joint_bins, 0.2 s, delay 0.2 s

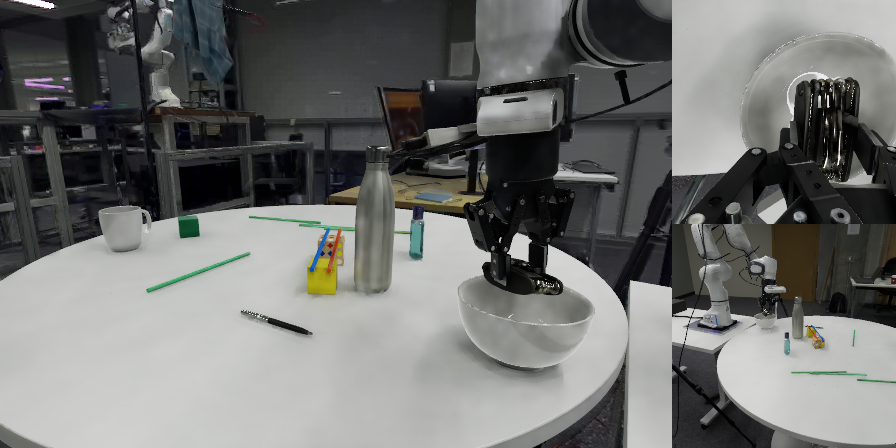R joints 4 -19 23 -168 8 145 -125, 282 112 117, -7 -8 -99, -60 -79 11, 46. Camera 196 605 285, 57 -78 -24, -81 -59 0

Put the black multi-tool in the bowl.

122 144 128 128 110 143 141 15
